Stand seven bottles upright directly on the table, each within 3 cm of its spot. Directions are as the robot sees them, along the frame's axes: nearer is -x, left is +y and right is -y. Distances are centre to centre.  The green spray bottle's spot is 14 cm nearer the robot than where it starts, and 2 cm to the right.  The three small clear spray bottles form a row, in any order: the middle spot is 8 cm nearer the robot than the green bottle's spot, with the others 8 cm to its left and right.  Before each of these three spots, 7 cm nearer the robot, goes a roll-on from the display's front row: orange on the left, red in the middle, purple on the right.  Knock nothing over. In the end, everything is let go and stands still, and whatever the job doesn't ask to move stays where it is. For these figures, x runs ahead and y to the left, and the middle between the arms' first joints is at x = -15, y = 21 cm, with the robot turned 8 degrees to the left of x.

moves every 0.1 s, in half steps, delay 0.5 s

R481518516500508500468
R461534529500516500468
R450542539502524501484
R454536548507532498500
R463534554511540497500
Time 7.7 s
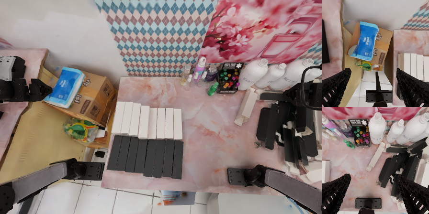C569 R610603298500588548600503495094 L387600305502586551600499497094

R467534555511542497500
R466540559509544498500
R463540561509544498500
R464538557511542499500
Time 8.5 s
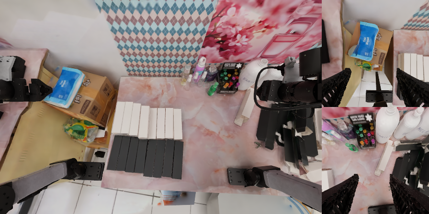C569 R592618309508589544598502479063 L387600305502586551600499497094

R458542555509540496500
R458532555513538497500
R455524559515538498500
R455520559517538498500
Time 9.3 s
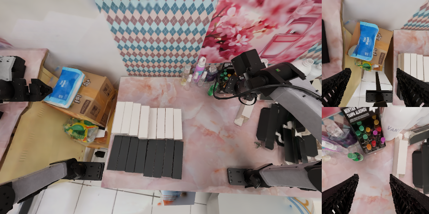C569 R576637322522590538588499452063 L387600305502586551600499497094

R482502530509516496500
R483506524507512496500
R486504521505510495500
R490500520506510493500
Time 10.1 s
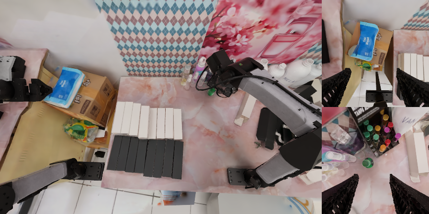C569 R566645330528588538578502438063 L387600305502586551600499497094

R497496512504506493500
R502494507504506493500
R505490503504504493500
R505490503504504493500
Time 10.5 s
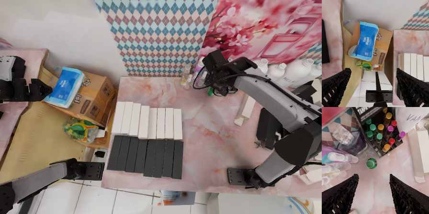C569 R564647332529588538577503436063 L387600305502586551600499497094

R505490503504504493500
R505492503502504492500
R503492503502502494500
R503496503
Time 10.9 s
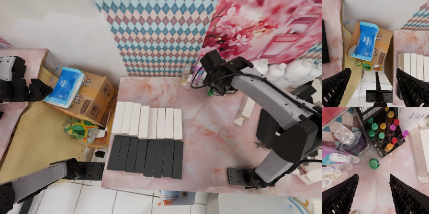C569 R563647333529588538576503435063 L387600305502586551600499497094

R505502495
R503504495
R503504495
R502502494
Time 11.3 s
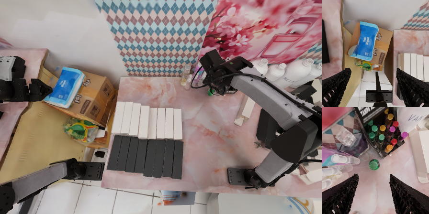C569 R563646335530586540575504434063 L387600305502586551600499497094

R501500496
hold
hold
hold
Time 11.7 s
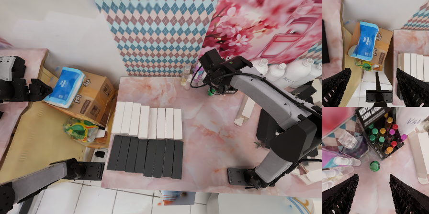C569 R563646335532586540575503434063 L387600305502586551600499497094

hold
R504528507
R509556513
R514578518
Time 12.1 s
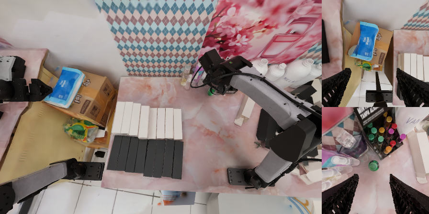C569 R563646334532586539575502434063 L387600305502586551600499497094

R512574518
R510566523
R510552525505498503500
R510550523505498503500
R511550520
R512546518
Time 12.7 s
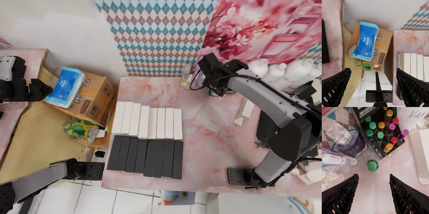C569 R564654334534587537575499434063 L387600305502586551600499497094

R510540515
R510536515
R509534513
R510536511
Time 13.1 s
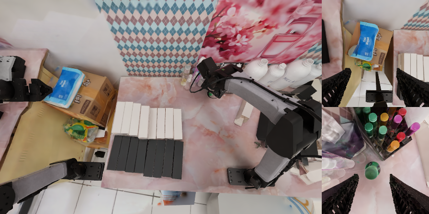C569 R565659336533586538575501434063 L387600305502586551600499497094

R512536509
R511532507
R511526507
R509520506
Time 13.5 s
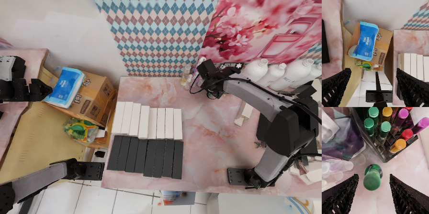C569 R565663337533586539575501434063 L387600305502586551600499497094

R509520504
R509520504
R509520504
R508516502
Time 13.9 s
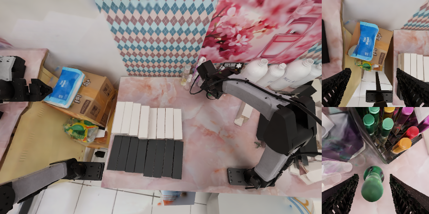C569 R566665338533586539575501434063 L387600305502586551600499497094

R501512502
R496506501
R496502501
hold
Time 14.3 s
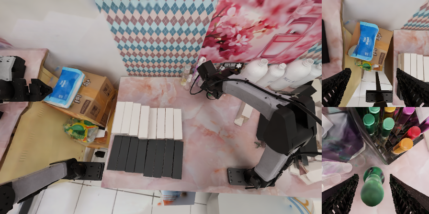C569 R567666338533586539575501434063 L387600305502586551600499497094

hold
hold
R501500498498500499464
R501500498500500500464
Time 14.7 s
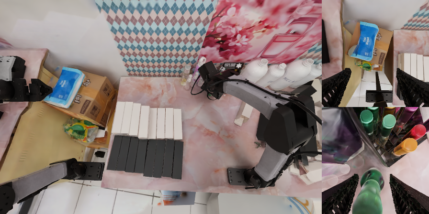C569 R567667339532586540575502434063 L387600305502586551600499497094

R501500498500500500482
R501500498500500500493
R501500498500500500493
R501500498500500500492
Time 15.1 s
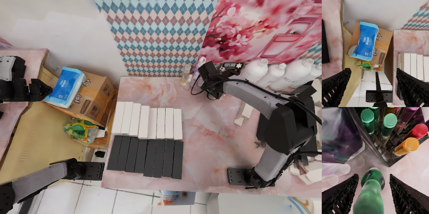C569 R567667338532586539576502434045 L387600305502586551600499497094

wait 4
R501454498
R501410498
R500410500
R499416504
R500438500
R502444501
R498442506506502502490
